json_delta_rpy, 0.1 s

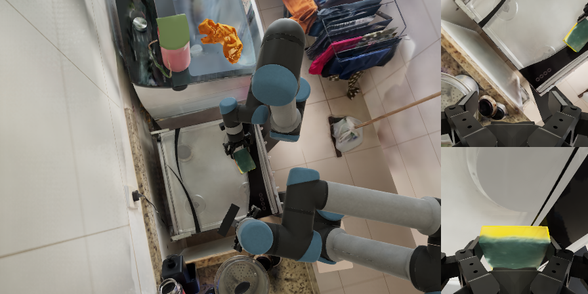R 248 -68 -49, -9 60 -79, -98 -21 -4, 72. L 335 226 313, 0 0 -100, -66 -75 0, 85. Camera 396 131 1273, -5 -19 -98, -97 23 0

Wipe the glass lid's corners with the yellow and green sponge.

{"right": {"position": {"x": 0.0, "y": 5.8, "z": 0.2}, "grip": 0.38}}
